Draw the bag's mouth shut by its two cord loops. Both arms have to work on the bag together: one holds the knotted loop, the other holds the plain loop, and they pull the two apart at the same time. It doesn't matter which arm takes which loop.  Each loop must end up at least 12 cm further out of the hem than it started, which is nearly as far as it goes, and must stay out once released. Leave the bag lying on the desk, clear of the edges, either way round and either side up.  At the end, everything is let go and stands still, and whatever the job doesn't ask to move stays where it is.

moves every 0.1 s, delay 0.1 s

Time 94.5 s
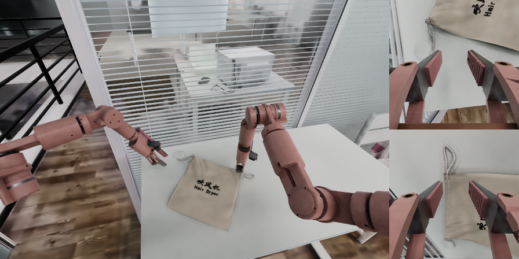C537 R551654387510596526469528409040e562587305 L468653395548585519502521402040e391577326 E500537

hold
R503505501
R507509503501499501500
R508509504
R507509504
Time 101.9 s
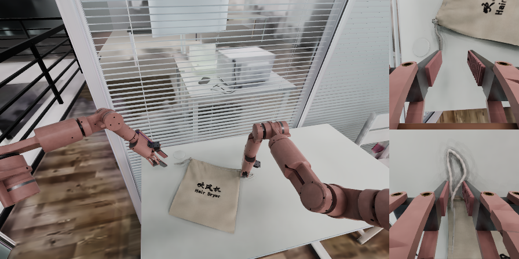C537 R558674395506596527480528406020e571590310 L469655395550584520509518402040e390579325 E500537

R496500502500496500490 L501506500499496498500
R496501502500496500490 L501507500498495498500
R496500501500497500490 L501507500498496497500
R497500501 L501504499
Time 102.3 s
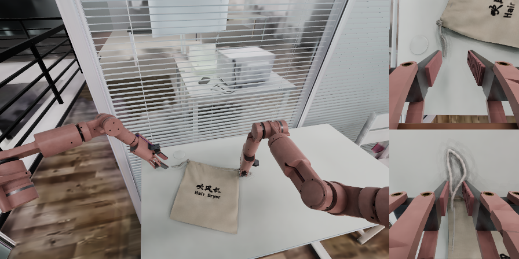C537 R557674396504596528486528405020e572589311 L469658395552583522516516403040e389582324 E500537

R497501501500498500490 L501504499499497499500
R497501501500497500490 L501505500499496498500
R497500501500497500490 L501505500499497498500
R497500502500497500490 L501504500499497499500
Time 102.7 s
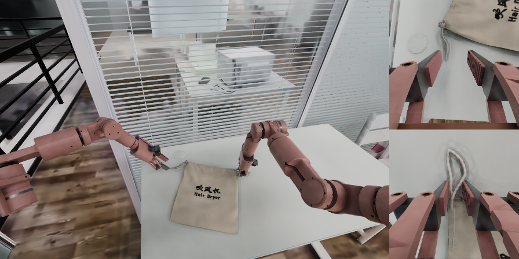C537 R555674396503596528489528405020e572588311 L470659395553582523520514403040e389583323 E500537

R498501501 L501504500499498499500
R498501501500498500490 L501504499499498499500
R498500501 L500503500499498499500
R498500501500499500490 L500503500499498499500
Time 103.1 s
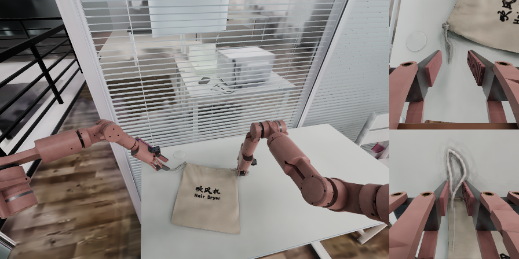C537 R554674397502596528492528404020e572587312 L470661395553581524524512404040e389585322 E500537

R498500501500498500490 L501503500
R498500500 L501503499499499499500
R498501500 L501502500499498498500
R499501501500498500490 L500503500
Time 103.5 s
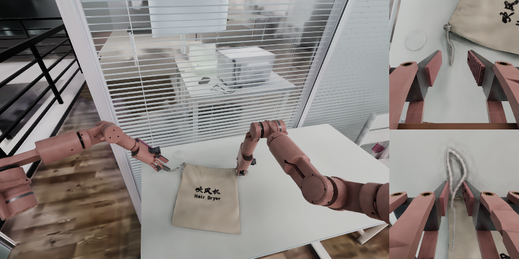C537 R553674397502596528494528404020e572587312 L470662395554581524527511404040e389585322 E500537

R499500501 L500503499500498499500
hold
R499500500 L500502500
R498500501500498500490 L501502500499499499500
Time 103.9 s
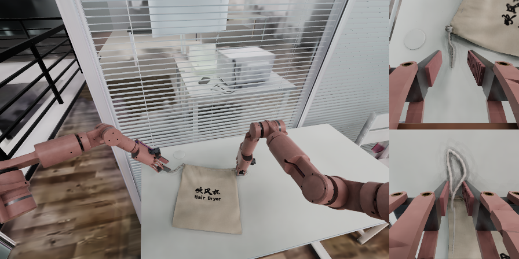C537 R553674397501596528496528404020e572586313 L471663395555580525529510405040e388587321 E500537

R498500501 L501503500499498499500
R498501501 L501503500
R498501501500499500490 L500503500499498499500
hold
